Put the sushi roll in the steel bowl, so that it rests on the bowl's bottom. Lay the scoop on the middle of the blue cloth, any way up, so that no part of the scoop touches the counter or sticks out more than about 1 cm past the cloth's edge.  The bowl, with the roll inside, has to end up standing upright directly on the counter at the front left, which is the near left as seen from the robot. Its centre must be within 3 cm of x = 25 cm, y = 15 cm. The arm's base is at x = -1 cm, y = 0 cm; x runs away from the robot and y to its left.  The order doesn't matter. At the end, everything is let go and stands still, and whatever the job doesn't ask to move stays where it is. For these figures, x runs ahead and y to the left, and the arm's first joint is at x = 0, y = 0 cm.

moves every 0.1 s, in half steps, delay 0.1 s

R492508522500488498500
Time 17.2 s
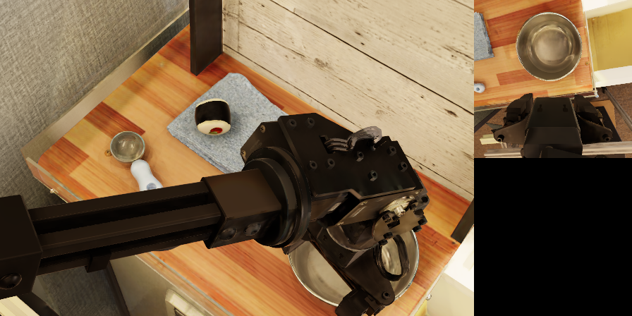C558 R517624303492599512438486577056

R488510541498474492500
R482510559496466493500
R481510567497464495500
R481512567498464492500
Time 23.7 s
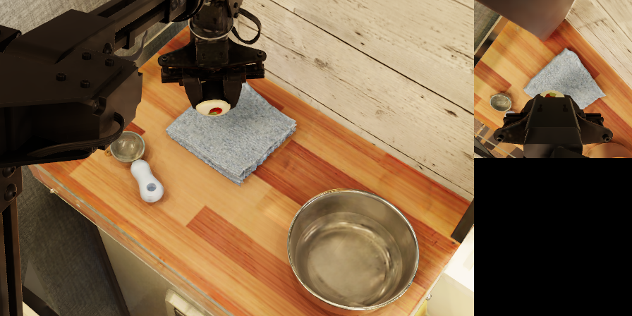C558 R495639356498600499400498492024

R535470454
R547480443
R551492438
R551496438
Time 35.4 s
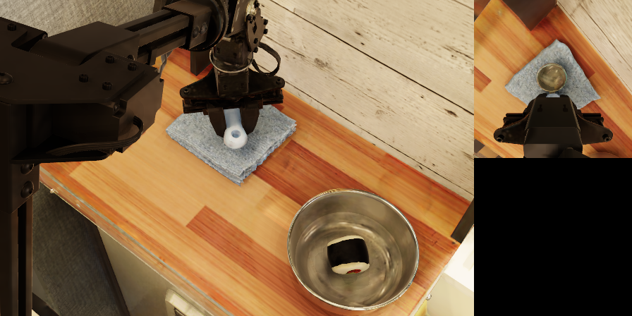C558 R500647353500600500401500487019

R506522501
R504516499498502500515
R504510499498502500515
R502508498498502500511
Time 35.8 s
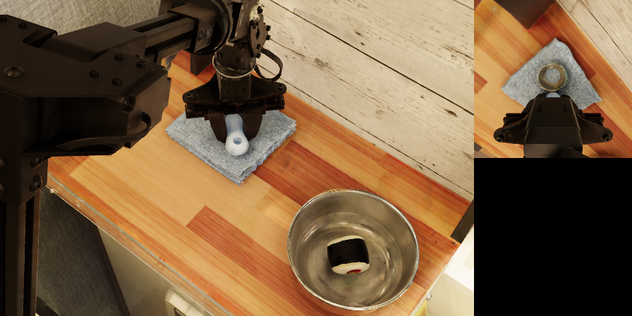C558 R500649353499600499401499487026

R502510498
R502510498
R502508498
R502506498
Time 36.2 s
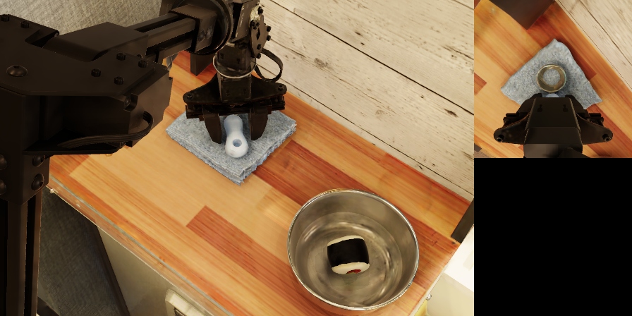C558 R500650353499600498401499488032

hold
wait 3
R498476500500510498500
R496452499499518496500
R501444487500522490500
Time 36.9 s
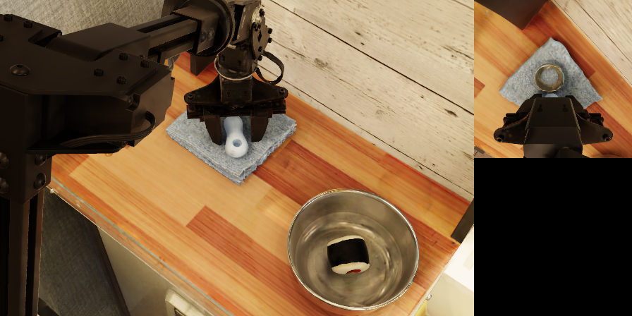C558 R501649353499600497400499495032

R509442476500526488500
R515452464500528488500
R517464456498530488500
R522474450496532489500
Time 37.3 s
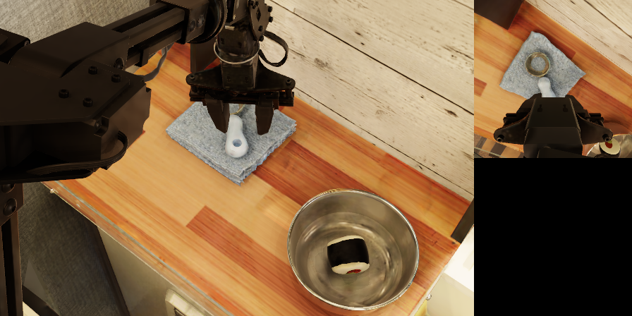C558 R503641349507600497401507514032

R526480448496532489500
R526488446496530491500
R527492445496530489500
R518494468498520492500
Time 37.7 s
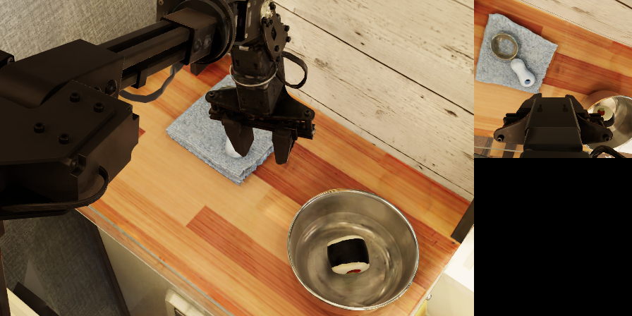C558 R508638339513599491408515536032

R515494472499516494500
R512496469499518494500
R514494467499518494500
R510494480499510494500
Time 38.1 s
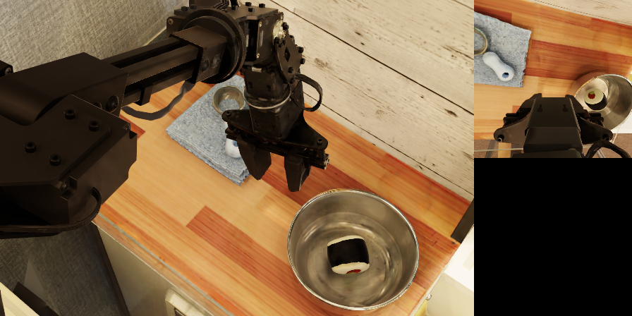C558 R512639332515598486416520550032

R509498484499508494500
R507500484499510496500
R509500484499510496500
R509500486501510496500
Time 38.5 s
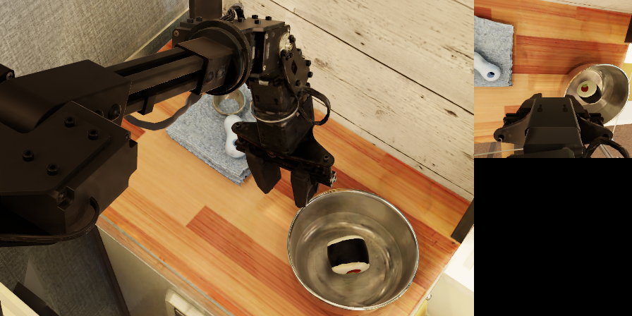C558 R513639330516597484419522555032

R507500486499508496500
R507500486499508496500
R505500487499506496500
R503498493
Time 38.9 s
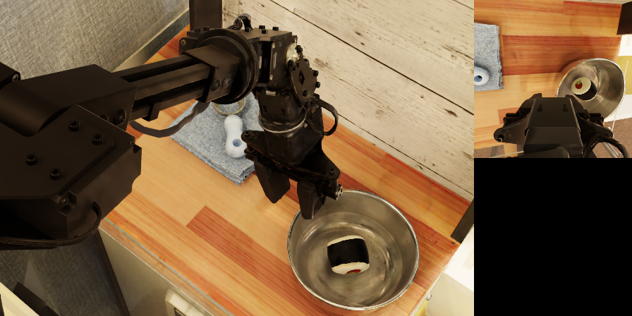C558 R515640327517597482424525560032

R500496498
R500496498
R500496498
R500496498
R498496500
hold
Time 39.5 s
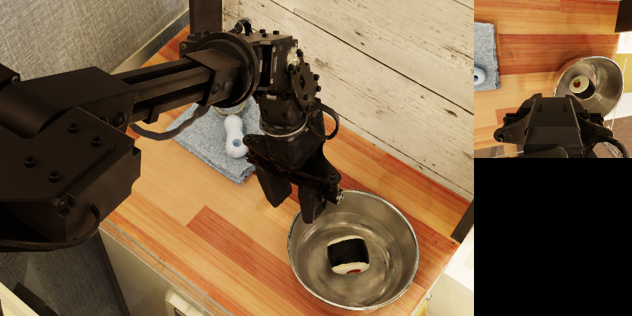C558 R515640327518597482424525560032

hold
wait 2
R504522497
R509544492
R508544490
